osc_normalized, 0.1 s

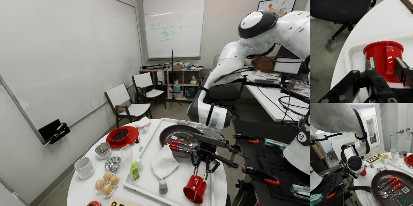R 373 77 114, 21 74 -64, 95 -30 -4, 35. Camera 418 462 681, 30 -84 -45, -95 -30 -9

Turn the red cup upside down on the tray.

[0.000, -0.001, -0.002, -0.009, 0.003, -0.007, 0.22]
